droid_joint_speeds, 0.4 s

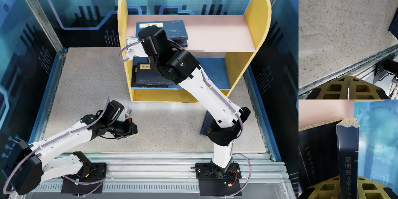R joints 52 107 133 -50 44 -73, 383 -14 451, 95 8 -30, 30 3 95, 9. L joints -42 63 34 -25 27 -57, 150 66 101, 7 -68 -73, 6 -73 68, 0. Camera -167 -3 945, 50 1 -86, 0 -100 -1

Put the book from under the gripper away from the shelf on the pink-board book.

[0.00, 0.00, 0.00, 0.00, 0.00, 0.00, 1.00, 0.00, 0.00, 0.00, 0.00, 0.00, 0.00, 1.00]
